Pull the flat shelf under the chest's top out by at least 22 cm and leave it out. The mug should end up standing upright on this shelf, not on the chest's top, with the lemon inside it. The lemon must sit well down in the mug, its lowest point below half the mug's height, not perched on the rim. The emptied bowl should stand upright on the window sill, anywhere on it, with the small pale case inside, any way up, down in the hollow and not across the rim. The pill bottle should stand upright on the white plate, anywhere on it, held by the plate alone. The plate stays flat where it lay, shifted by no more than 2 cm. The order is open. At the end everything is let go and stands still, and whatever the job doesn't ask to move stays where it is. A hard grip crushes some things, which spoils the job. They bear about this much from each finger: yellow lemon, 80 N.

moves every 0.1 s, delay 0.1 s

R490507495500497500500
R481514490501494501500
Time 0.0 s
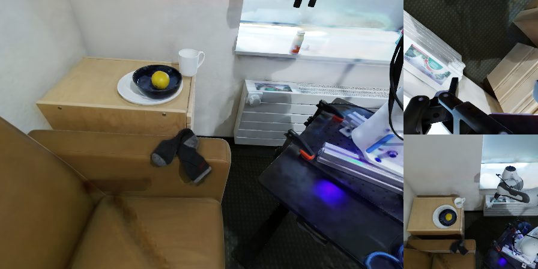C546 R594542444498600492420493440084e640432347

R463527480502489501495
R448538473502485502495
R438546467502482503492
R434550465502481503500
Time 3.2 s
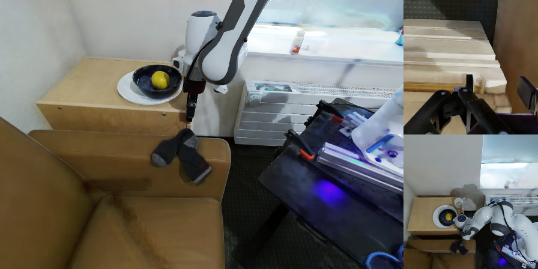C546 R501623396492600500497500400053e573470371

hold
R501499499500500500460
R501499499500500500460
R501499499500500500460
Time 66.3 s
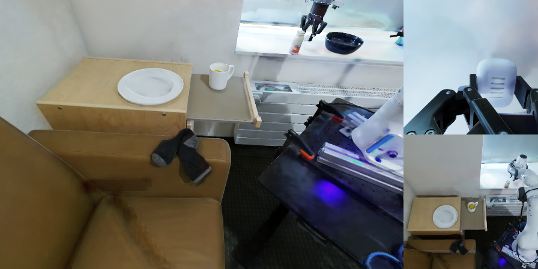C546 R654590533500600502551502414045e638484420

R542459490503522500490
R560477488505531500490
R576493487507539502490
R585502489509544502490
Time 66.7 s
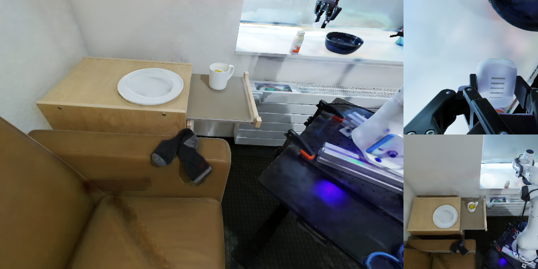C546 R666576531502600505531504405045e641475415

R584506491510545503490
R580507493511544502490
R562517499509535502490
R547528504508527502490
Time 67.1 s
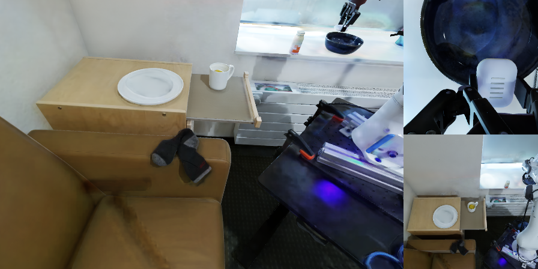C546 R693577526505599512485512402045e647473414

R526542511506516501490
R514553516504509500490
R506555518503504500490
R503551521503502500490
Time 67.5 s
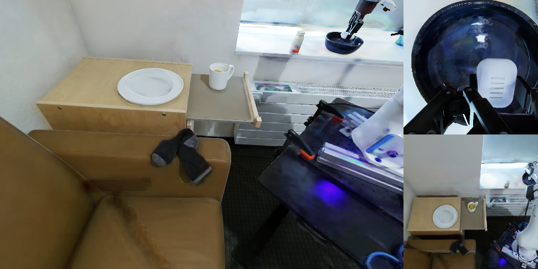C546 R703588524507599514467515407045e650478416

R503539522503501501490
R503529521503500501490
R503517519504500501490
R503510518504500501490
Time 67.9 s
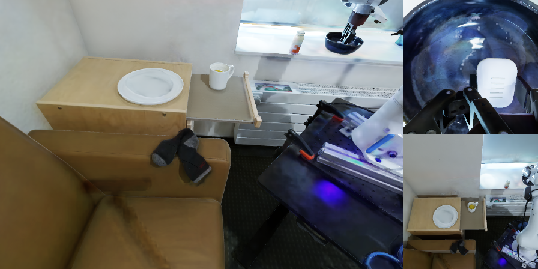C546 R703598525508599513466515407045e651484418

R502506517504500501490
R502504516503500502490
R502505516503500502490
R501506515503500502490
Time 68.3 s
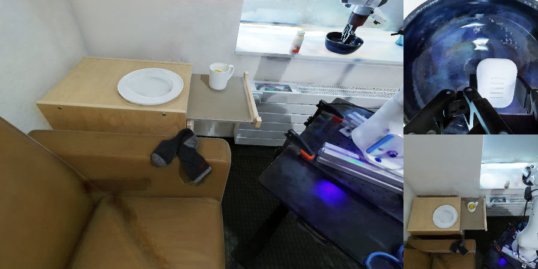C546 R703598526508599514466516407045e651486419

R502506513
R502503511
R501499510
R499497507
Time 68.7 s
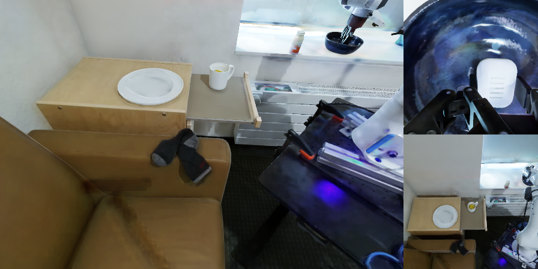C546 R703600528506599516465517408045e653488419

R498498503
R499497500
R499497498
R500497497
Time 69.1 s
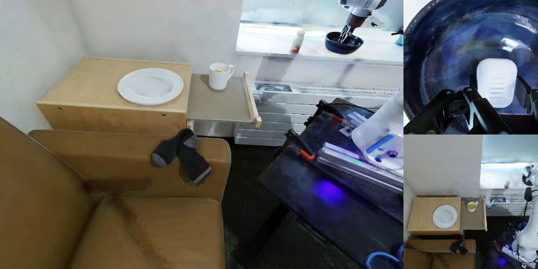C546 R703600530506598517466518408045e653490420

R500498497
R500498497
R500498497
R500498497
R500498497
R500498497
R500498497
R500498497
R500499497
R499499497
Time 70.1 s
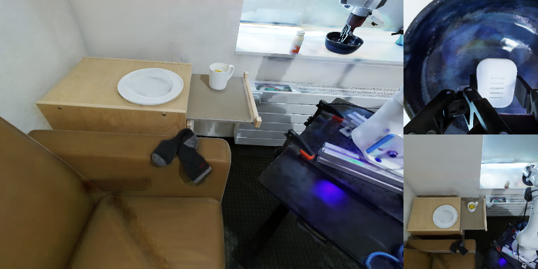C546 R703599530506598517466518408045e653489420

R499500497
R499499499500500500514
R500498501500500500513
R499484499501500499513
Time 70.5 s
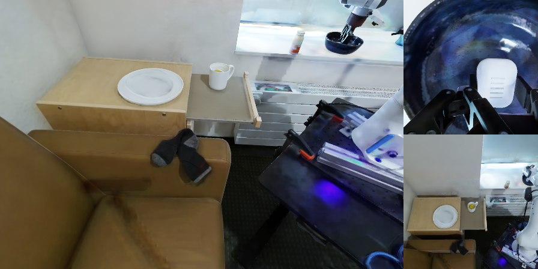C546 R703599530506598516466517408047e653489419

R498470496500500499510
R495447491
R491429485
R476428480498500502500
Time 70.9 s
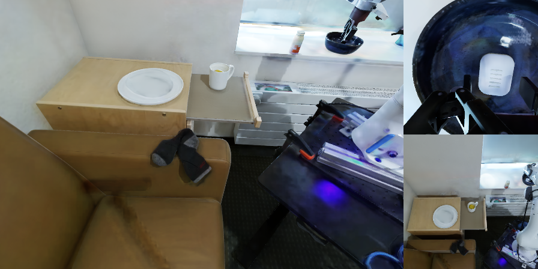C546 R703588530506598518466519408058e651481417

R463434476497500503500
R441455473496500506507
R426474472495501507507
R414488473494502509512
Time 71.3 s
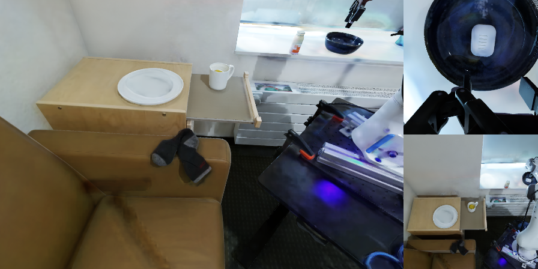C546 R692570525500599516466515407061e647468410

R408494474494502510506
R407494476495503511509
R408492478495504512505
R417495481496504509506
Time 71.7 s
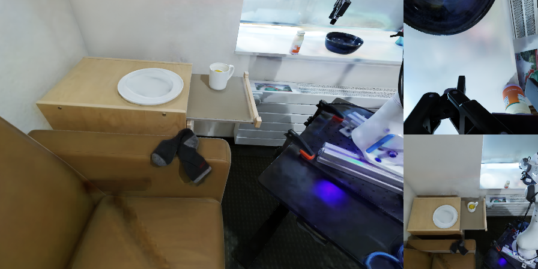C546 R661567517487599509466505406074e640459404

R425499484497504507500
R443504489499504504500
R457507493500504502500
R477506499501504500500
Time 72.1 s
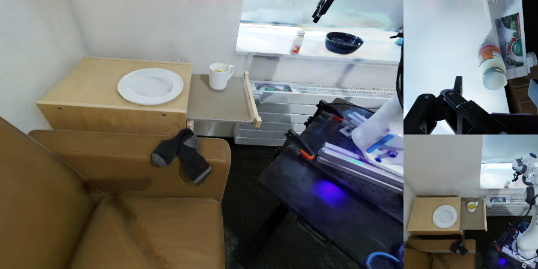C546 R640567512480598506467499406076e635455400

R491504503502504499500
R499501506502505499500
R501500507502505499500
R501499507502505499500
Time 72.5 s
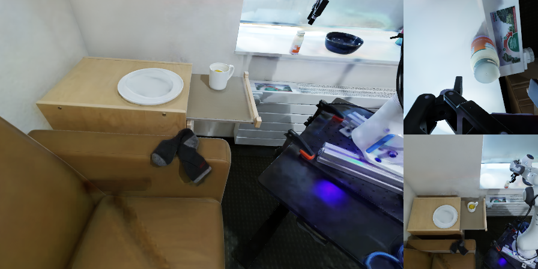C546 R637568511480598505467498406076e634454400

R501499507502504499500
R500499506501503499500
R500500504
R500500502
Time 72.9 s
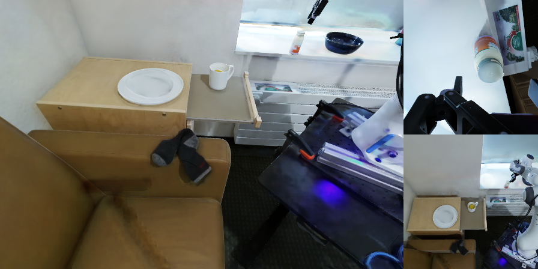C546 R637568512481598507463500407076e634454400

hold
hold
hold
hold
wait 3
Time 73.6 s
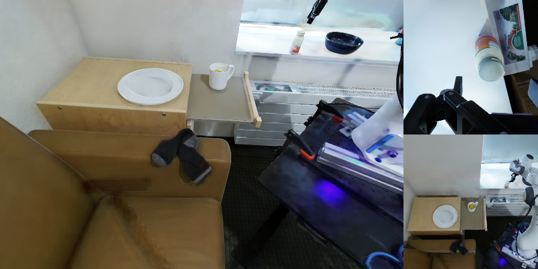C546 R637568512481598508463500407076e634454400

hold
hold
hold
R495515501
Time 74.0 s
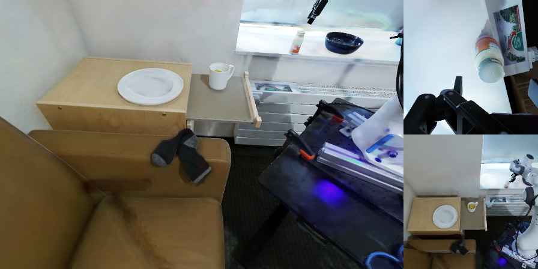C546 R637568512481598507463500407076e634455400

R491529501
R489547502
R488560503
R489559504
R491552505
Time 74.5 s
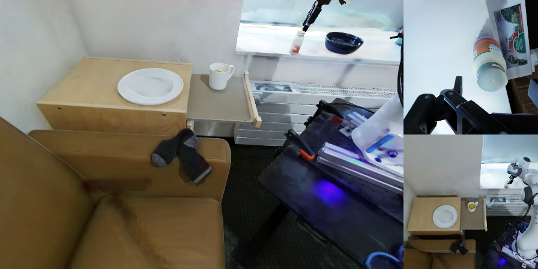C546 R635578512483598507464500407076e633458403

R494533505
R496517506502501502500
R498505507502501503500
R498500507502501503500
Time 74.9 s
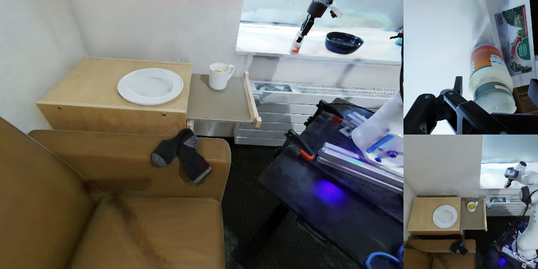C546 R633589512484598506464500407076e632463407

R498500506501501503500
R498501505
R498502503
R499503502
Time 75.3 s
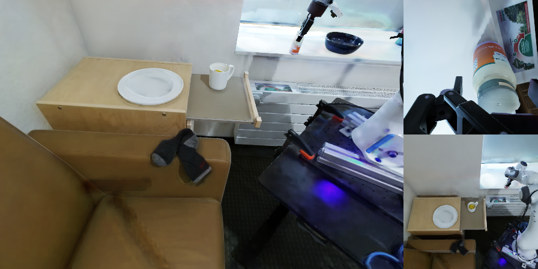C546 R633588513482598508462500408076e633463407

R500504501
R501503501
R501502501
hold
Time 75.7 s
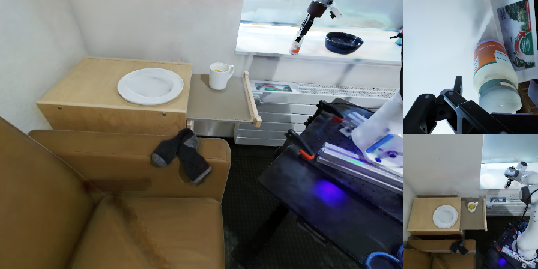C546 R632589513481598508462500407076e633463408

hold
hold
hold
hold
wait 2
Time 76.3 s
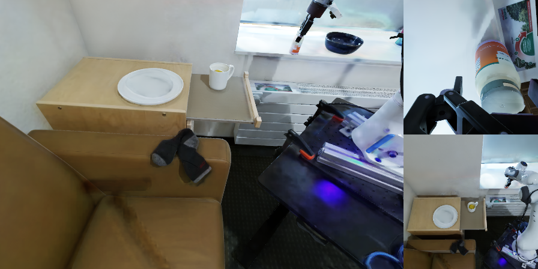C546 R633589514481598508463500407076e633464408

hold
hold
R499500499500500500460
R499500499500500500460
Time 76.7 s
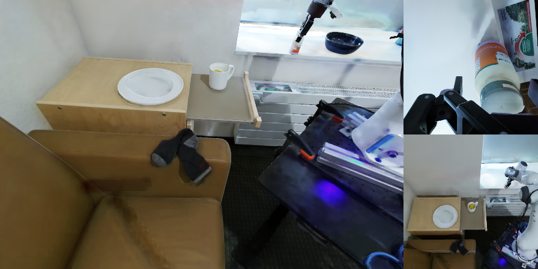C546 R633589513481598507463500407076e633464408

R499500499500500500460
R499500499500500500460
R499500499500500500460
R499500499500500500460
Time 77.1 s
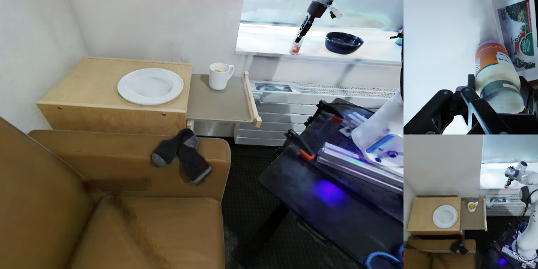C546 R633589513481598507463500407049e633464408

R500500499500500500460
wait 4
R500487498
R500473497
R496457494
R492444491
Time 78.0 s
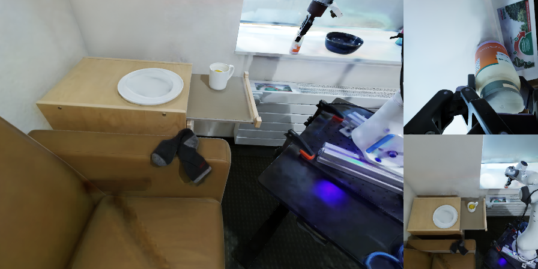C546 R632586514480598507463500407049e632462406

R477449482
R464462473
R446480461499502497490
R434494453499503497490
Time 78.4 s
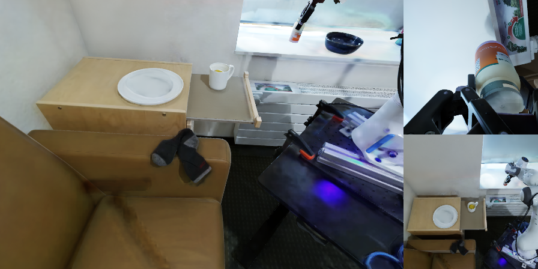C546 R622573510478597507464499407049e629455400

R427500451500503496490
R425502450501503496490
R426500451501503497490
R427498453501503497490
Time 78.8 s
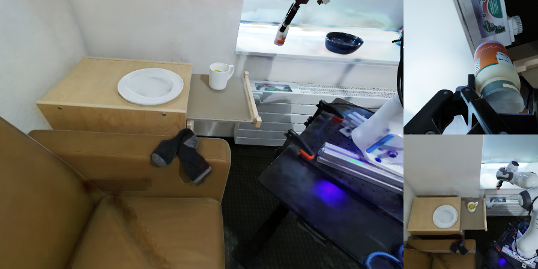C546 R601575499479598506464498407049e623451394

R428497454502503497490
R429497456502503497490
R428497456502503498490
R427497457502503498490
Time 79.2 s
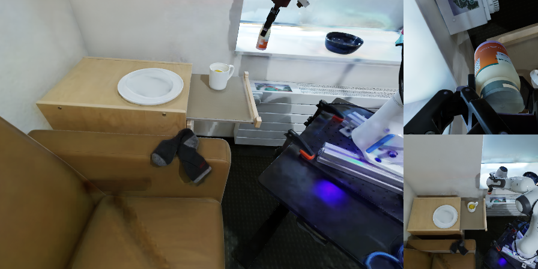C546 R576576485480598506463498407049e616448388

R427497458502503498490
R427497459503503498490
R427497460503503499490
R426498461503503499490
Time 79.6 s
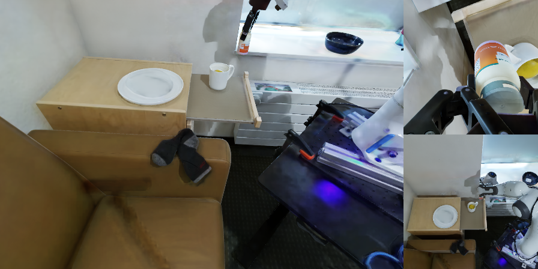C546 R549577470481598505461498408049e609447382

R426499462503503499490
R424501464503503499490
R421503467503503499490
R418505470503503500490
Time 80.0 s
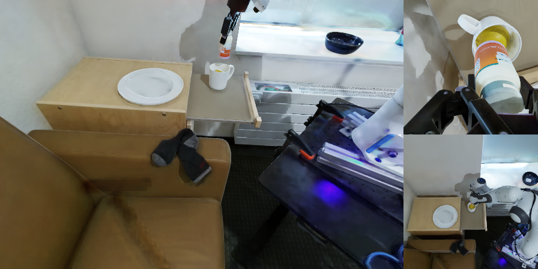C546 R530576457481598506460498408049e603448378

R415506473503503500490
R414507473503503500490
R414507473503503500490
R414507472502503499490
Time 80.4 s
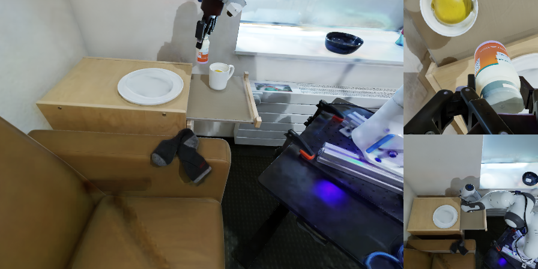C546 R507577445481598507459498409049e593452375

R414507472502503499490
R414507473502503499490
R419511478502503499490
R424516482502503499490
